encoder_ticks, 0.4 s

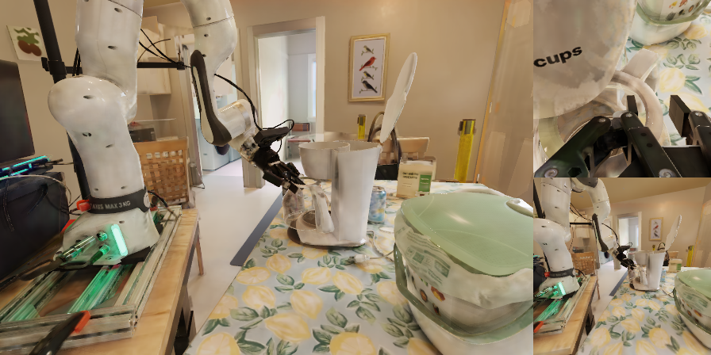R joints 5 16 30 -145 -90 115 -22, 455 97 187, 58 -62 -53, -73 -68 0, 36. Camera 276 -625 426, 11 96 -27, 99 -13 -5
2106,2232,2384,393,1024,3353,1795,36

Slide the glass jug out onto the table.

2106,2229,2384,390,1024,3353,1795,0
